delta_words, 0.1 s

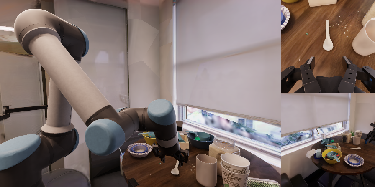R 124 309 537, 23 82 52, 92 0 -40, 58. Camera 414, 0 6 100, 100 1 0

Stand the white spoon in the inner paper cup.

R right 8 down 12 away 19 open 1
